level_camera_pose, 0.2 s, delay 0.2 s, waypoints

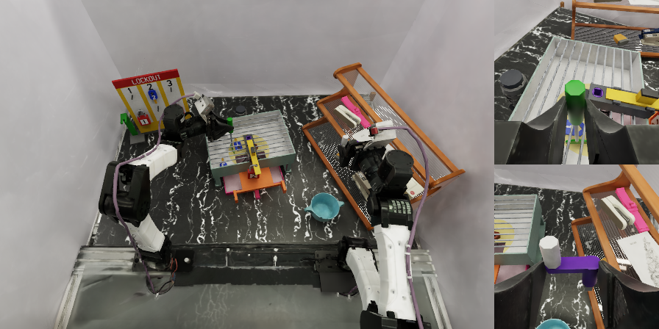R 292 660 459, -17 16 97, 98 1 17, 57. L -77 738 606, 91 5 41, 41 -7 -91, 18. Camera 962, -2 86 52, 100 2 0
R573665365483516597598501517057 L481685402591505541541493409018

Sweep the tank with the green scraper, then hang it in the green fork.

R573665365483515597599501517016 L478679402559500581581499441000
